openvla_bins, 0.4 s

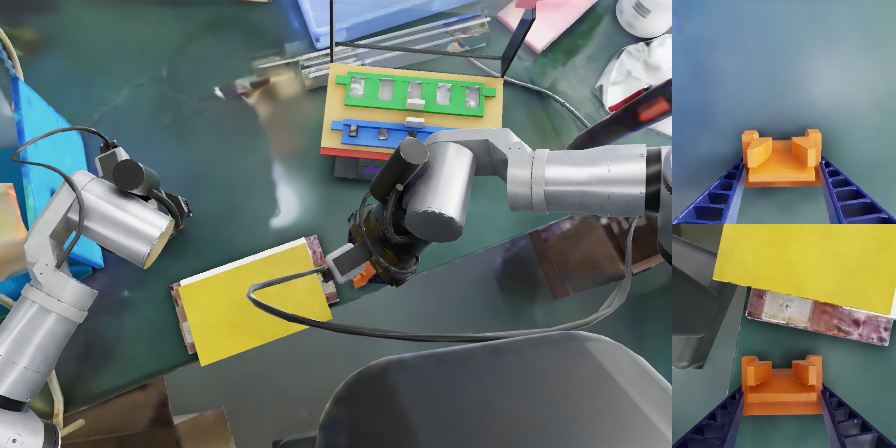R 39 64 906, -35 43 83, -54 -82 20, 56. L -284 -1 924, -12 -2 99, 90 -42 10, 56. Camera 919, 0 -24 -97

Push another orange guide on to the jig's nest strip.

123 128 124 128 127 125 98 127 139 103 128 134 156 99
